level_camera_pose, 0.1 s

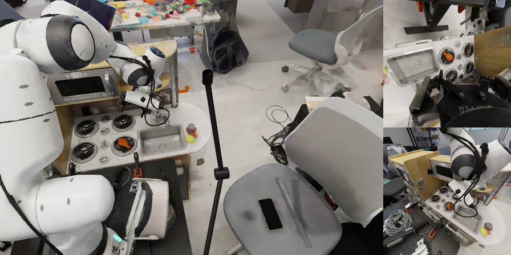R -275 782 776, -44 90 -7, -90 -44 -2, 87. Camera 1013, 0 75 66, 100 0 0
R431695444456590493410456498087

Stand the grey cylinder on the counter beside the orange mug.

R456708451466594505406466489088
